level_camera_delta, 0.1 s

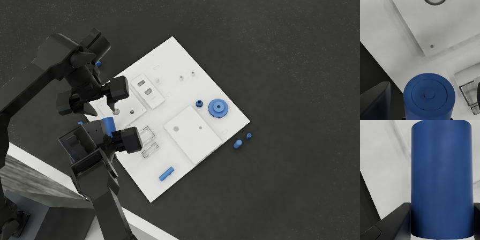R -198 816 203, -3 78 62, 96 -14 22, 30. L -214 790 269, 19 95 -25, 97 -14 22, 48. Camera 897, -1 96 29, 100 1 0

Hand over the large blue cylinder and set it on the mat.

R500500500500500500494 L501502498500500500501
